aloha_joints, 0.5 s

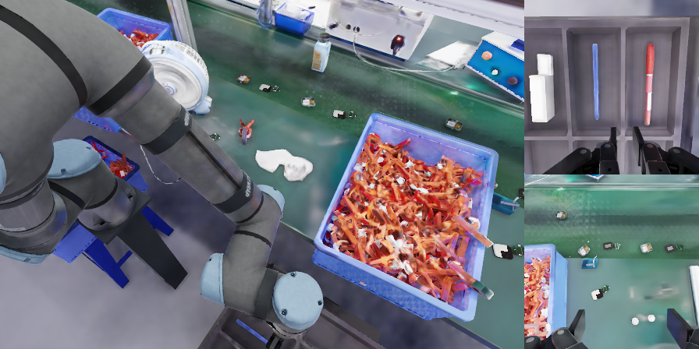R joints -72 -54 -112 -78 82 15, 373 -535 409, 46 0 -89, 2 -100 1, 88. L joints -165 -121 -114 -35 90 -165, 15 -80 -62, 0 0 -100, 100 0 0, 22. Camera -88 -82 698, 48 30 -82, 54 -84 0
[-2.871, -2.111, -1.998, -0.602, 1.566, -2.879, 0.25, -1.255, -0.935, -1.960, -1.360, 1.427, 0.260, 1.00]

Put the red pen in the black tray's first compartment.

done
